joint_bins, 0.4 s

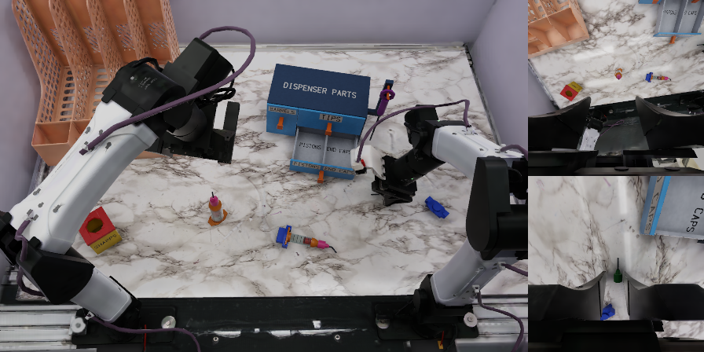R joints 0 96 56 -48 -26 -85, 280 -261 25, 3 44 -90, 100 -8 0, 35. L joints -40 87 104 -83 -12 -26, 243 139 269, 44 -7 -89, -18 -98 -1, 91. Camera -178 32 917, 50 -1 -87, -2 -100 1

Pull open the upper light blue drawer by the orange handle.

126 120 141 106 128 126 98 128 128 128 128 128 128 254
